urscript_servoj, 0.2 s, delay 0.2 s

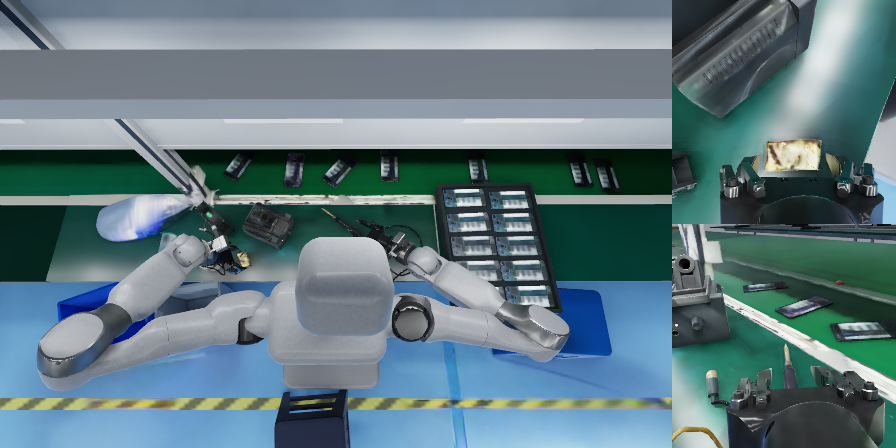R joints -129 10 61 140 55 -5 -4, 335 -90 74, 56 72 -42, 79 -62 0, 45. L joints 37 36 23 -135 -52 17 36, 222 328 22, 13 -27 -95, -91 -42 -1, 73. Camera -36 -21 1188, 32 0 -95, -1 -100 0
servoj([-2.2582, 0.1760, 1.0708, 2.4396, 0.9577, -0.0815, -0.0650]) # right
rq_move(126) # right
servoj([0.6511, 0.6237, 0.4040, -2.3483, -0.9155, 0.2946, 0.6317]) # left
rq_move(42) # left

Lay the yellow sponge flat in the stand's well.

servoj([0.6549, 0.6160, 0.4066, -2.3423, -0.9197, 0.2903, 0.6330]) # left
rq_move(34) # left
